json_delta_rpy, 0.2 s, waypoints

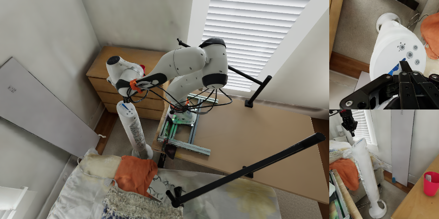R 313 145 274, 0 -2 -100, -45 89 -2, 0. Camera -96 664 1097, 16 -53 -83, -96 -29 0

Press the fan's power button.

{"arm": {"position": {"x": -3.4, "y": 37.7, "z": 1.2}, "rotation": {"roll": 0.5, "pitch": 1.5, "yaw": -0.1}}}
